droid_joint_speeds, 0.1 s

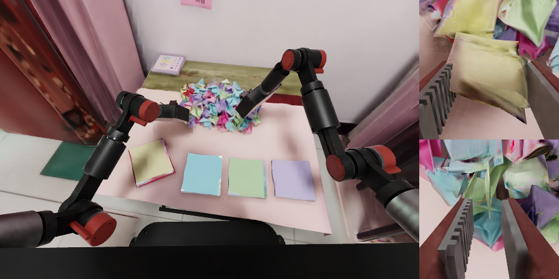R joints 157 -97 -97 -42 15 93 -30, 628 -145 98, 24 23 -94, 68 -73 0, 16. L joints -114 -110 116 -82 1 75 -19, 625 98 71, 48 -37 -80, -26 -93 27, 39. Torso joints 279. Base. Head 0 56. Camera 111 -3 673, 57 -1 -82, -1 -100 0

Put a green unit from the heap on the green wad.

[0.04, -0.03, 0.00, 0.35, 0.00, -0.30, -0.05, 0.68, 0.00, 0.00, 0.00, 0.00, 0.00, 0.00, 0.00, 0.45, 0.000, 0.000, 0.000, 0.00, 0.00, 0.00]
